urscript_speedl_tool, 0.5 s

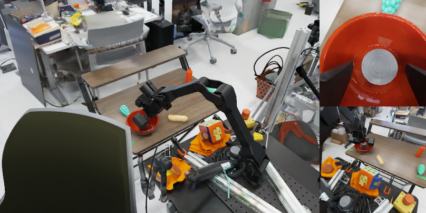R -73 869 955, -44 83 33, 60 0 80, 66. Camera 935, 0 64 77, 100 0 0

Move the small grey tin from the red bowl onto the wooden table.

speedl(in_tool([-0.010, -0.002, 0.041, 0.01, 0.00, 0.00]), a=5)
rq_move(176)
